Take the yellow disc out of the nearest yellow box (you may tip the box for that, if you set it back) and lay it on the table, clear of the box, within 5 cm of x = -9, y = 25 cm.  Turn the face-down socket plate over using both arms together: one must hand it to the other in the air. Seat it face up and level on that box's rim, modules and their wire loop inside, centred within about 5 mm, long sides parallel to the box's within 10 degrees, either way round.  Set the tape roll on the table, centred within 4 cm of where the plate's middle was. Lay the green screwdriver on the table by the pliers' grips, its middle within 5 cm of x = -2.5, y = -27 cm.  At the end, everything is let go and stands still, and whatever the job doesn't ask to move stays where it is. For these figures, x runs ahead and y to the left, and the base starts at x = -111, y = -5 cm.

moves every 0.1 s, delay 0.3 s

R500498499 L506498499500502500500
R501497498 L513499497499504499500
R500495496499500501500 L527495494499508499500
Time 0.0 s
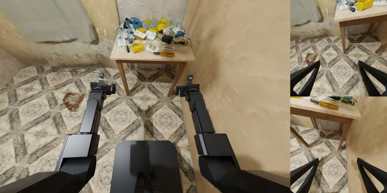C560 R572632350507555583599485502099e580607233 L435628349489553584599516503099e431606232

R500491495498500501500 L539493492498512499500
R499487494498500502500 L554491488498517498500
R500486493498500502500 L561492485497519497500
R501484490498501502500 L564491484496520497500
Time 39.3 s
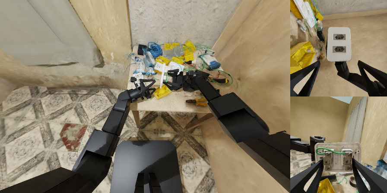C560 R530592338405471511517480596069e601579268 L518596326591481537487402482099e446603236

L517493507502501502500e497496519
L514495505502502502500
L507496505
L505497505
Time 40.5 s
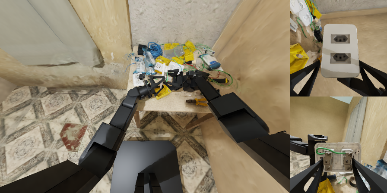C560 R530592338405471511517480596069e601579268 L529593330591481536487402482099e450602243

hold
hold
hold
hold
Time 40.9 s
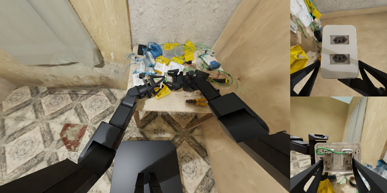C560 R530592338405471511517480596069e601579268 L529593330592482535488403481099e449602244

hold
L500500500500500500460
L500500500500500500460
L500500500500500500460
L500500500500500500460
L500500500500500500460
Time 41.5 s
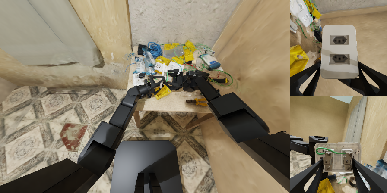C560 R530592338405471511517480596069e601579268 L529593330592482535488403481084e449602245

L500500500500500500460
hold
hold
hold
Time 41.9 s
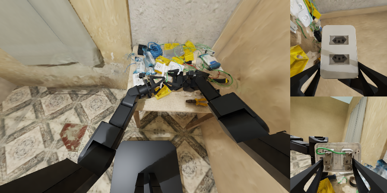C560 R530592338405471511517480596069e601579268 L529593330592482535488403481082e449602245

hold
R500499500500500500520
R500499500500500500520
R500500500500500500518
hold
L500498499
L500498499
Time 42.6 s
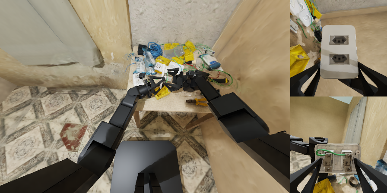C560 R530591338405471511517480596085e601579268 L529593330592482535489402481082e449602245

L500498499
R505502499 L497499498
R510503499 L494500497
R520508498499501498500 L488502495501501501490
R526511497497502496500 L484502493502501502490
R532513497493506494500 L480503493505502506490
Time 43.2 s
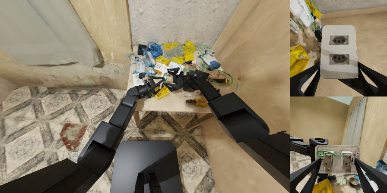C560 R531591338405470511517480596086e602579268 L529594330592483535489402481082e448602245

R535513495490508493500 L480505490506503510490
R533510493486512491500 L480508490509505515490
R528505495484514489500 L483507488512507518490
R524498494485516489500 L486507490514509521490
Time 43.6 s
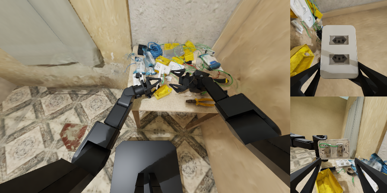C560 R541595338404477517521484596086e607577264 L523595329594487532495403477082e442601245

R521499494483517488500 L487502495517510522490
R519500493483516487500 L487499498518510523490
R517501491482515486500 L488501495516510523490
R517498491483515485500 L489502493516510523490
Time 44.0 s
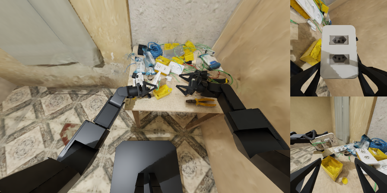C560 R552598337409503541541505591086e612582249 L516602324597512522519410462082e431597246

R514497490483514485500 L489502494517510523490
R511495491484513487500 L489501495517510522490
R511493492486513488500 L489501495516510522490
R510493494488511490500 L489502494516510523490
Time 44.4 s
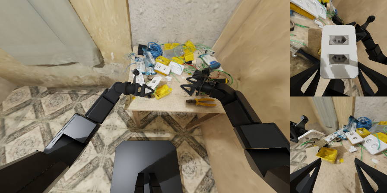C560 R562602336427537557566519573086e616582236 L510606323590541514541432440082e421592253

R507494494490508492500e504496499 L490502494516510523490
R505495497494506495500e504496501 L491501494515510521490
R501496497497503496500 L492500494514510519490
R497498498 L493500495512508516490
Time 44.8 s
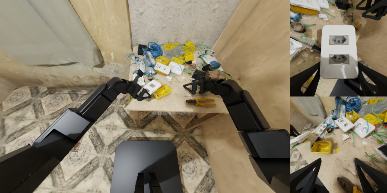C560 R568602334447561558582521553086e617582232 L504610321572568515551464422082e415586258

R495498499 L495499496510507513490
R496500499 L498498497507505509490
R496500499 L499497498505503506490
R496500499 L500496499504502503490
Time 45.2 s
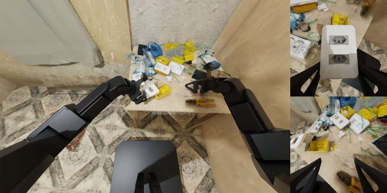C560 R570602333453567558586519548086e618581232 L500612319553582521548492413082e412583262

R497500500 L501496500
L500496501
L500496501
L500496501
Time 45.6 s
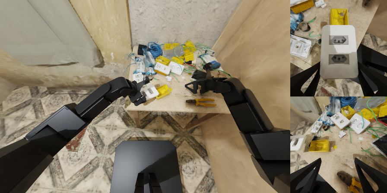C560 R570602333452567557585519548086e618581232 L499613318547585523545500411082e412582263

L501496501
L501496501
L501498500
hold
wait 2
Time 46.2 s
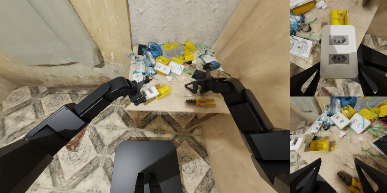C560 R570602333453567557585519548086e618581232 L499612319547585524544501410082e412581263

L510500505
L520501511
L541501521
L555504528
L553506526498501499490
L542508522
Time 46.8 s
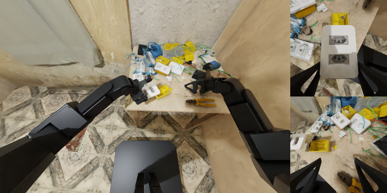C560 R569602333452567557585519548086e618581232 L503611321547584525544503410082e416582266

L523513514
L513514508497499501490
L508514502
L505513501
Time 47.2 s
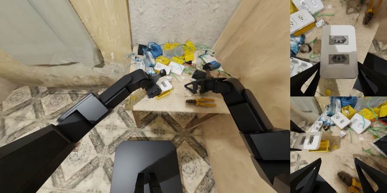C560 R569602333452567557585519548086e618581232 L521612331549584525543502410082e431582276

L504511500
L504511498
L503509495
L502508492
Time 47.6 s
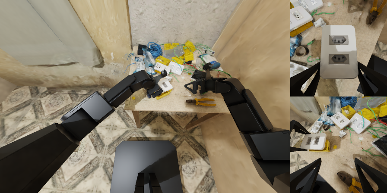C560 R569602333452567557585519548086e618581232 L523616332548584524543501410082e434582278

L502507491
L501507491
L502507491
L502507491
L502507492
L502507492
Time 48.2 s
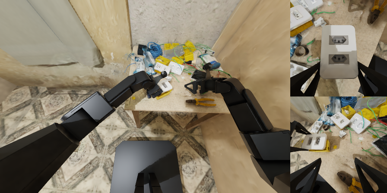C560 R569602333452567557585519548086e618581232 L523617332548584525543502410082e434582277

L502507492
L502505494
L501502497
hold
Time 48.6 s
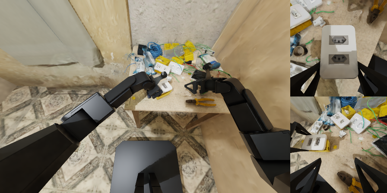C560 R569602333452567557585519548086e618581232 L523618331548584524543501410082e434583277

hold
L501501500
L500502500
L501504500
L501507500
L501509500
L501511500
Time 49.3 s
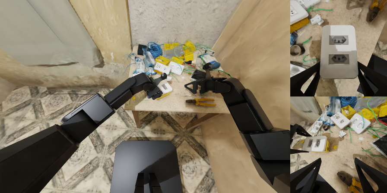C560 R569602333452567557585519548086e618581233 L523619330548584524543501410082e434583276

L501511499
L502511497
L503509496
L503509495
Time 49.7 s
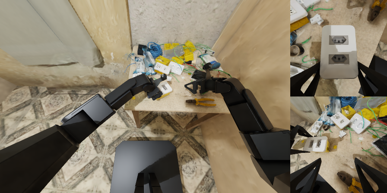C560 R569602333452567557585519548086e618581233 L523621331548584524543501410082e434583276

L503508497
L502507498
L502505499
L502504500
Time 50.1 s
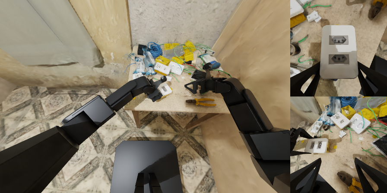C560 R569602333452567557585519548086e618581233 L523623329548584524543501410082e434584275

L502503500
L502503500
hold
hold
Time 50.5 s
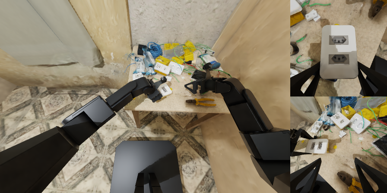C560 R569602333452567557585519548086e618581233 L523624329548584524543501410082e434584275

hold
hold
hold
R500499500500500500480 L499501500500499500519
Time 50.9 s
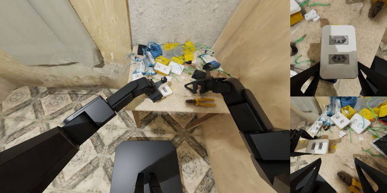C560 R569602333452567557585519548086e618581233 L524624329548584524543500410082e435585275

R500499500500500500480 L499501500500500500519
R500499500500500500490 L499501499500500500517
hold
hold
hold
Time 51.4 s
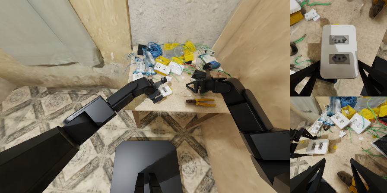C560 R569602333452567557585519548065e618581233 L524625329548584524544501410097e435585275

hold
L498495499
L496493499
L492483496
L486475496
L474466492502498497500
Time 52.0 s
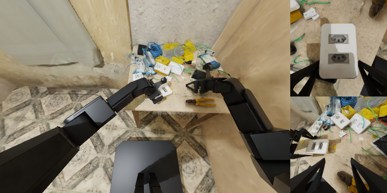C560 R569602333452567557585519548066e618581233 L524625329548585523543500410099e434585274

L465461490503497496500
R497500502 L453464484505496493500
R494501504499500499500 L447468482506495491500
R483503511498500498500 L440475478506493490500
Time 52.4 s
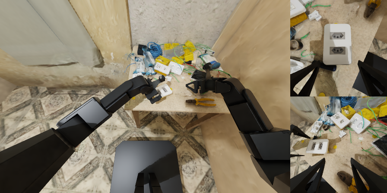C560 R569602333452567557585519548066e618581233 L518617325548585524544500410099e428584271

R472505517498500497500 L438478478507492489500
R457507525498500496500 L443481478507493490500
R451510529496500495500 L449484481506494493500
R445510532495500496500 L466485487504496494500
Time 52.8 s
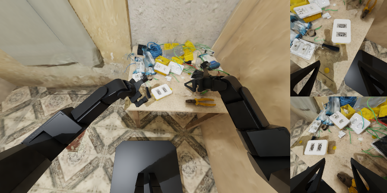C560 R566602336455569557586517547066e615582237 L497608318556576534551501414099e409582256

R446510534495501494500 L476488492503498496500
R446512533495500494500 L489491498502499498500
R445513533495500494500 L494494500e498499494
R448515532494501493500 L499493502
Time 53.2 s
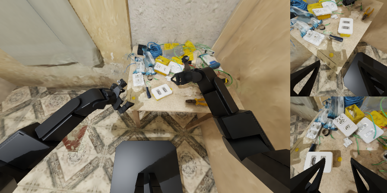C560 R548604348463575554589511545066e602586254 L480604311560568542557501418099e393576239

R447515532494501494500 L499494502
R454514528494501494500 L501494501
R462514523494501494500 L501494502
R476513516496501496500 L501495501
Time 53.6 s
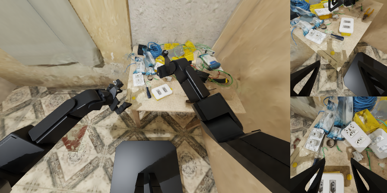C560 R528607362471581551590504544066e584585272 L478604310560568543558501418099e391575237

R484512510497500497500 L501497500
R494510503497500498500 L501498500
R498507500
R499503499
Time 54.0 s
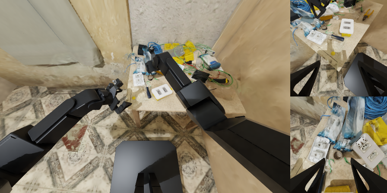C560 R513609371476585548590501543066e570580284 L478603310560567544558501419099e391575237

R499502499
R499502499
R499502499
R499501499
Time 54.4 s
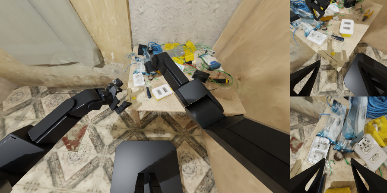C560 R513611371478586546590501543066e569579285 L478602310560567544558501418099e392575237

R498501499
hold
hold
hold
hold
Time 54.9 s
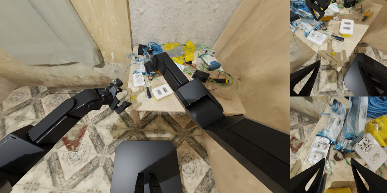C560 R513611371477586546590501543066e569579285 L478602310560567544558501418099e392575237

R501504500499500499500
R501509499497500498500
R501516499495501497500
R499519501495500497500
R499523501495500497500
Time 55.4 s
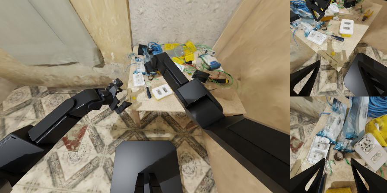C560 R513612371478587545591501542066e568579285 L478602310560567544558501418099e392575237

R502526501496500497500
R502525500
R502522500
R501516500
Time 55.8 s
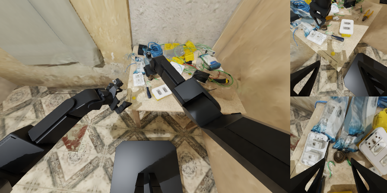C560 R513620371481590539591501542066e566578287 L478602310560567544558501418099e392575237

R501513499
R500508499
R501506499
R499503499
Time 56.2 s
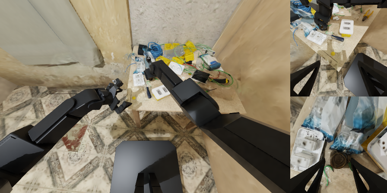C560 R513628371482591538591500542066e565578287 L478602310560567544558501418099e392575237

R500502499
hold
hold
R500501500500500500466
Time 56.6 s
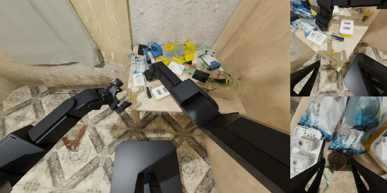C560 R513630371482591538591500542066e564578287 L478602310560567544558501418099e392575237

R500501500500500500466
R499501499500500500479
R500500500500500500490
R499500500500500500490
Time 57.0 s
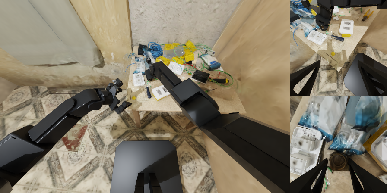C560 R513630371482591538591500542048e564578287 L478602310560567544558501418099e392575237

R500500500500500500490
R500496499
R500492500
R501479501
R501467502
R509459500502503501490
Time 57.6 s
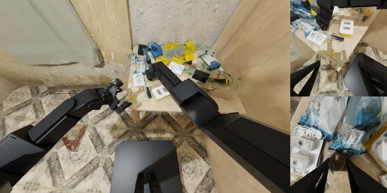C560 R513630370482591538591500542043e564578287 L478602310560567544558501418099e392575237

R520457497503506501490
R534464490504511502490
R543477481503514501490
R550492471501517501490
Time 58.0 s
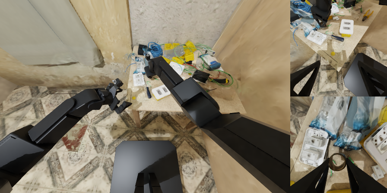C560 R513619369484592536591500541043e566578286 L478602310560567544558501418099e392575237

R555495470501519501490
R557494470502519501490e537513467
R558494470502519501490e537509468
R556497471502516500490
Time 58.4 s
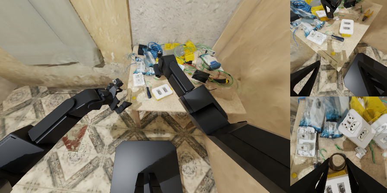C560 R529612361492591540598499520043e575584278 L478602310560567544558501418099e392575237

R551502471502515500490
R545510473501513500490
R543516476501510500490
R534523482501506500490e523501474
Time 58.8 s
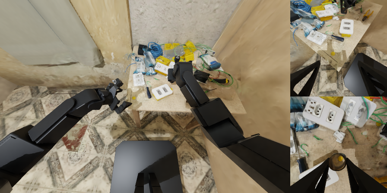C560 R551612349502591541600500495043e587588265 L478602310560567544558501418099e392575237

R528527485e521499478
R523524489
R514525490
R510520493
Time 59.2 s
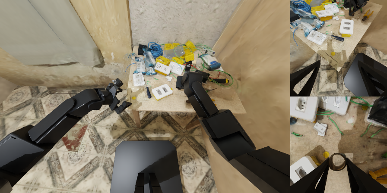C560 R564620342506590543599502483043e594591254 L478602310560567544558501418099e392575237

R509514496
R507508498
R505507497
R505505497
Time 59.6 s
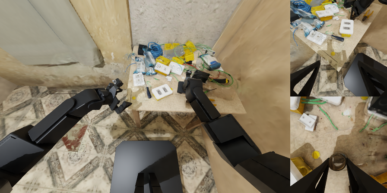C560 R567628339507590543599500484043e596591250 L478602310560567544558501418099e392575237

R504503497e505497500
R504502498e505497500
R505500499
R505499500
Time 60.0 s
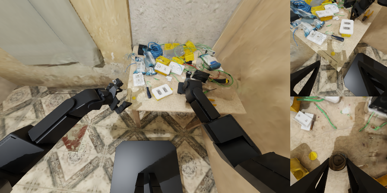C560 R568629339507590542599500483043e596591250 L478602310560567544558501418099e392575237

R505500499
R505499500
R503499500
hold
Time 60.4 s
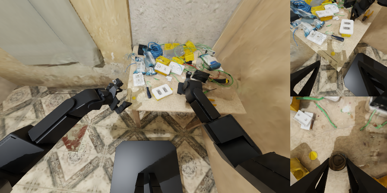C560 R568630339507590542599501483043e597591250 L478602310560567544558501418099e392575237

hold
hold
R500500500500500500528
R500499500500500500528
R500500500500500500520
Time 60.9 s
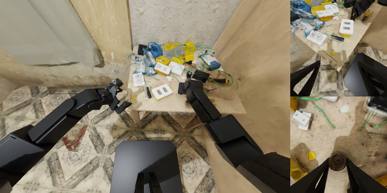C560 R569630339507590542599500483043e597591250 L478602310560567544558501418099e392575237

R500500500
hold
hold
hold
